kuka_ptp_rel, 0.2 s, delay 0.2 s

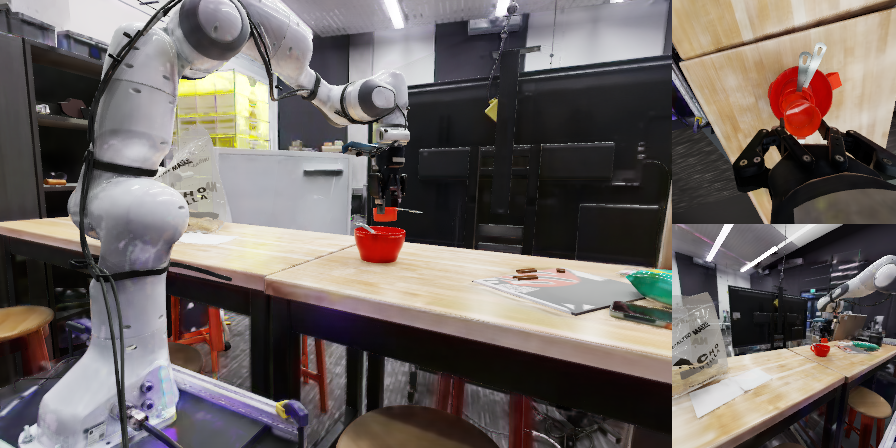R joints -11 9 -16 -101 2 110 80, 548 -268 137, -2 -1 -100, 96 -29 -2, 61. Camera -394 -570 234, 89 43 -14, 44 -90 1

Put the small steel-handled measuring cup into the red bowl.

PTP_REL {A1 -0.03, A2 0.40, A3 0.02, A4 -0.83, A5 0.15, A6 1.23, A7 -0.10}
GRIP(21.5)
